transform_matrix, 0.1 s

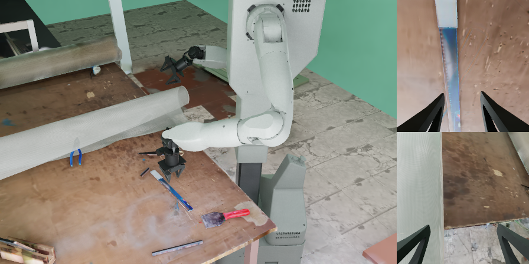R 446 -243 208, 80 1 -60, 31 -86 40, 89. L 399 411 57, -1 -4 -100, -84 -55 3, 46. Base. Camera 337 1878 1297, -3 -82 -56, -100 3 0
right matrix: 0.517 0.313 0.797 0.446 0.504 -0.864 0.012 -0.243 0.692 0.395 -0.604 0.208; gripper: 0.089
left matrix: 0.546 -0.838 -0.007 0.399 -0.837 -0.546 -0.035 0.411 0.025 0.025 -0.999 0.057; gripper: 0.046
base: 0.000 0.000 0.000

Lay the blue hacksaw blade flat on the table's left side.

left matrix: 0.546 -0.838 0.004 0.411 -0.838 -0.546 -0.003 0.429 0.004 -0.002 -1.000 0.068
